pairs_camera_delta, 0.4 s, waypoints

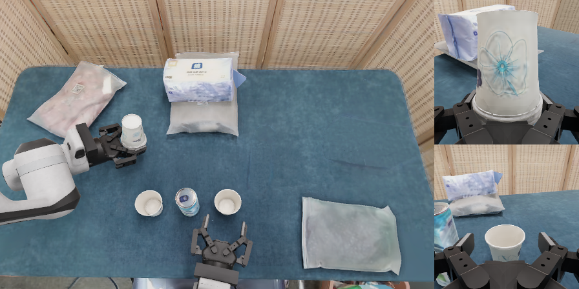R 22 197 728, 19 -79 59, 98 19 -6, 85. L -237 -17 852, 81 -30 51, 53 75 -39, 70. Camera 862, 1 -37 -93

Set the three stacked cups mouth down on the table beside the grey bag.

R: position x=-1 y=+2 z=+2 rotation rx=-0.3 ry=+0.0 rz=+0.2 | L: position x=+14 y=-1 z=+41 rotation rx=+7.1 ry=+2.5 rz=+0.1 grip=-1
